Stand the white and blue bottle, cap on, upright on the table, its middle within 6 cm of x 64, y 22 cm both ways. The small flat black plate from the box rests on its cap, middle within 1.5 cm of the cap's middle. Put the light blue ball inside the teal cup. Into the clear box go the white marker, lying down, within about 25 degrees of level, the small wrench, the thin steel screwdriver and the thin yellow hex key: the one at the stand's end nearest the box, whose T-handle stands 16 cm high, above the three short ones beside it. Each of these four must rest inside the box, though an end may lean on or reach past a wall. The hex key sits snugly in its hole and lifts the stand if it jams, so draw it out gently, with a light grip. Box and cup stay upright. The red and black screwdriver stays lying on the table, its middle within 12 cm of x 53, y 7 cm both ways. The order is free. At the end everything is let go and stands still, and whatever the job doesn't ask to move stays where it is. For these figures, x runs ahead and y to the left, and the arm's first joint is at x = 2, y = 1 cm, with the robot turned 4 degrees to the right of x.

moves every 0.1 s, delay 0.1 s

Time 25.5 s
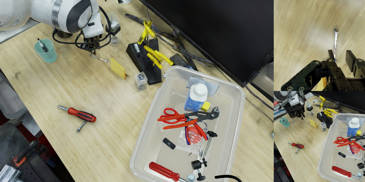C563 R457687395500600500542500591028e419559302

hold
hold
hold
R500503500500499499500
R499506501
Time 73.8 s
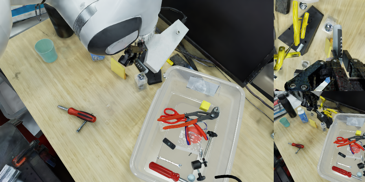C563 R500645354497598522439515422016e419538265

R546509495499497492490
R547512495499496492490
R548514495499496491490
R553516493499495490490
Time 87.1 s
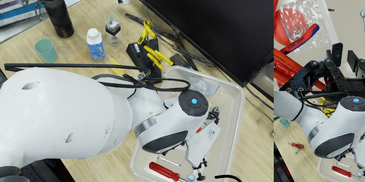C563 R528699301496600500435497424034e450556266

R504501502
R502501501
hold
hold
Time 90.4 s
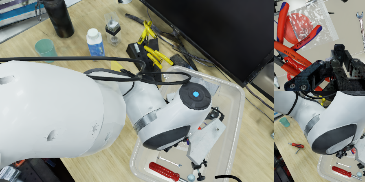C563 R530688302500600499430499429017e444551265

R491429528501521501490
R484431536501523502490
R476440543501522502490
R470447548501521502490
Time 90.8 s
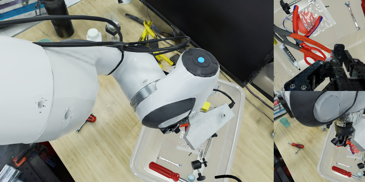C563 R528669309500600499418500443017e435544264

R469460547501517502490
R470469543502514502490
R472476540502512502490
R481485529502508503490
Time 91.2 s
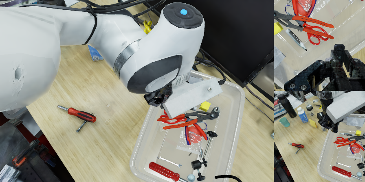C563 R519656322501600499409500458017e427541265

R480487529502507503490
R478488532502507503490
R474486538502508503490
R478488532501506503490
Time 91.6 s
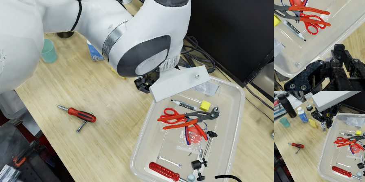C563 R513652330501600499407501465017e424539266

R476488534501506503490
R475489535501507502490
R472489539501507502490
R478492531501505502490
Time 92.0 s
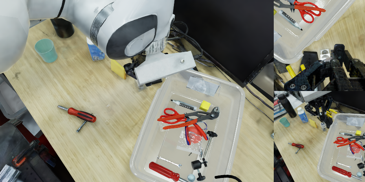C563 R506649339501600499404500471017e422539267

R477492532501505502490
R476493533501506502490
R472492537501506502490
R478493531500505502490
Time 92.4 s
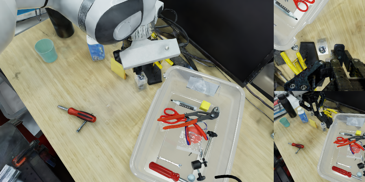C563 R499647348501600500403501476017e420539269

R476494532500505502490
R476495533500506502490
R473495538500507502490
R480497532500505502490
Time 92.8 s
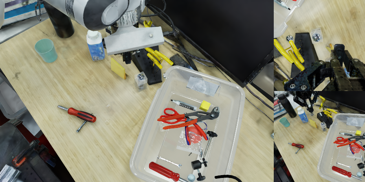C563 R491645357501600501402501482017e418539271

R479499534500505502490
R479501536500506502490
R475503540499507502490
R481503534499505502490
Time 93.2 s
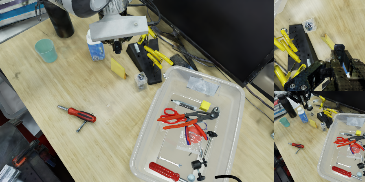C563 R483644365501600502401501488017e417539273

R480505536499506502490
R479506538499508502490
R476507542499509502490
R481507535499507502490
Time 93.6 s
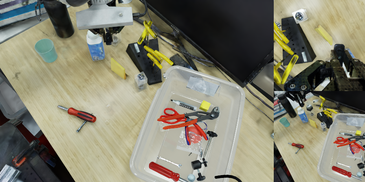C563 R476644374501600502400501495017e417540276

R480509536499505502490
R479512537499504502490
R475514541499504502490
R482513533499503502490
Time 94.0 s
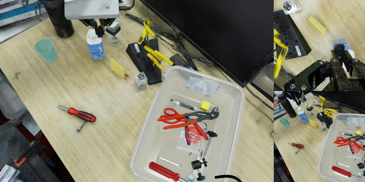C563 R467645384500600502400500502017e417543281

R482518533499503502490
R484522531499503502490
R485523530499502501490
R488526527499502501490
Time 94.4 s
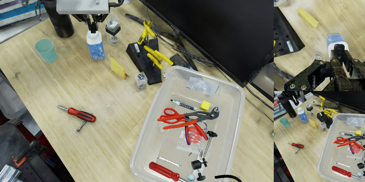C563 R462649389500600501400500504017e418545285

R492526524
R496525521501502501490
R499521518
R501518516
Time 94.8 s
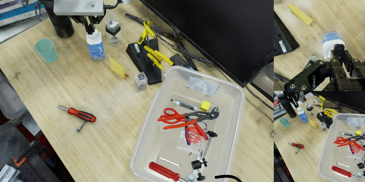C563 R459655393500600500400500506017e419548288

R501516515
R500515515501501501490
R500513514
R500514514
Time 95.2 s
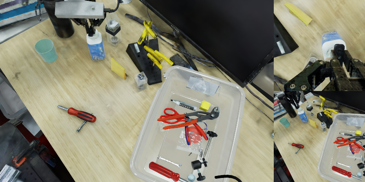C563 R458658393499600500400499507017e420549290

R501514514
R502514514
R502512513
R502510513
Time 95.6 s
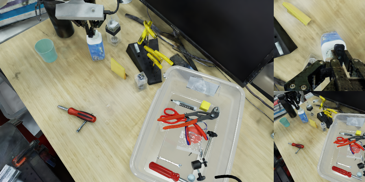C563 R458660394499600500400499508017e420550291

R502508512
R502507512
R502507512
R502507512
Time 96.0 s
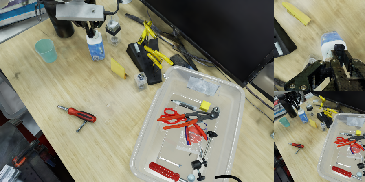C563 R458660394499600500400499508017e420550291

R502507511
R501506508
R501503505
R500500502
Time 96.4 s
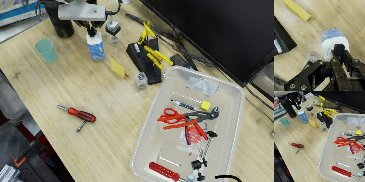C563 R459662397499600501400499508017e421552293

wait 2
R499499498
R499499498
R499499498
R499499498
R499499498
R499499498
R499499498
R499499498
R500499498
R500499498
R500499498
R500499498
R500499498
R500499498500500500514
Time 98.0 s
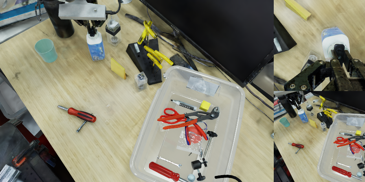C563 R459662397499600501400499508017e421552293

R500499498500500500511
R500499498500500500511
R500499498
R500499498
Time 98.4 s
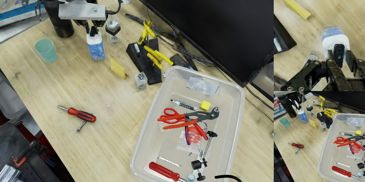C563 R459662397499600501400499508028e421552293

R500500498
R500500498
hold
hold
hold
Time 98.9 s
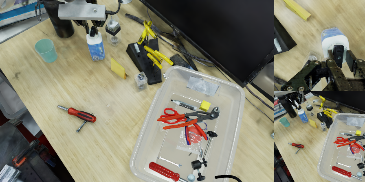C563 R458662397499600501400499507028e421552293

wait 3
R500492500
R500484499
R499473492500504500500
R497464485500508500500
R495470471500512501500
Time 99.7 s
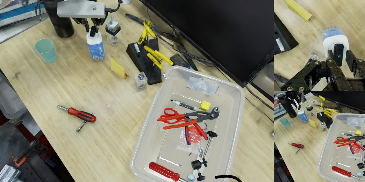C563 R459658396500600501400500509028e420550291

R492480459500514501500
R491491453500514502500
R491501450500514502500
R491508451501514501500
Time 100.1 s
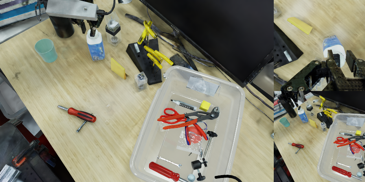C563 R458652386500600499402500521028e416544283

R492512453502514501500
R492515454503514501500
R493516455503513500500
R493516456504512500500
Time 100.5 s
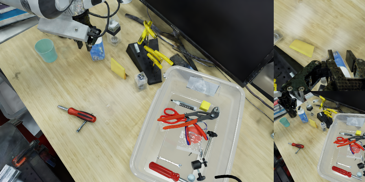C563 R455656371499600498406500534028e412539275

R493517457504511500500
R493517457504511500500
R494517458503511500500
R495517459503509500500
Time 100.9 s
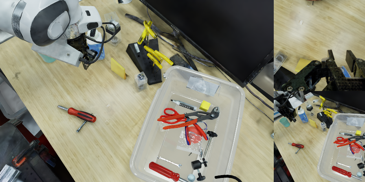C563 R453663355500600498411500545028e407535268

R495517460503508500500
R496517461504507500500
R496518462504506500500
R496518462504505500500
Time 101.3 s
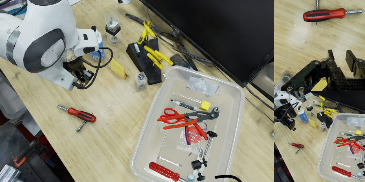C563 R451669344499600498413500550028e405534264

R496518463504503500500
R497518463504502500500
R498518465504501500500
R499516469504500500500
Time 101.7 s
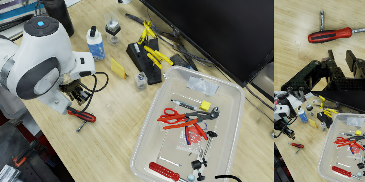C563 R448676331499600498416500554028e403533260

R501509481504499500500
R502506486503499499500
R503504489503499499500
R504504490503499499500
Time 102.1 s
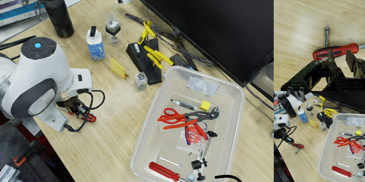C563 R446681322499600498417500555028e402533258

R505504491503499499500
R506502494504498499500
R506501496504498499500
R506501497503498500500
